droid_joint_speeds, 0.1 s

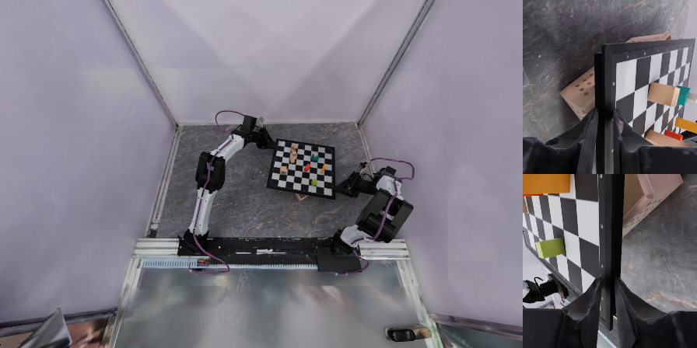R joints -36 87 50 -51 -54 -9, 249 -317 113, 50 65 -58, -19 -57 -80, 12. L joints -23 140 117 -22 35 -45, 503 -38 106, 32 -76 -57, -4 -61 79, 12. Camera -157 4 982, 49 3 -87, 1 -100 -3

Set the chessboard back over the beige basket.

[-0.01, 0.07, -0.10, 0.18, -0.01, -0.03, 1.00, 0.00, 0.06, -0.05, 0.12, 0.00, -0.01, 1.00]
